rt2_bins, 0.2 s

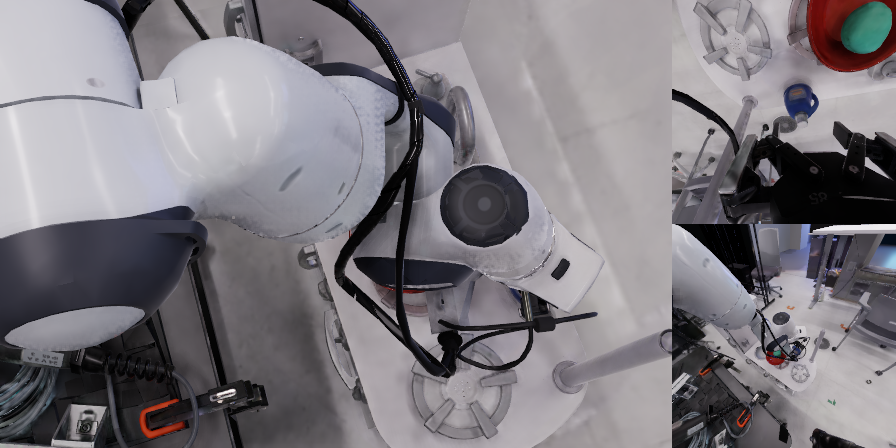R 719 -42 157, 34 -4 -94, 10 99 0, 80. Camera 440 -183 1130, 6 25 -97, 97 -24 0

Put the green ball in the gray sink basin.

0 109 144 122 121 135 160 21
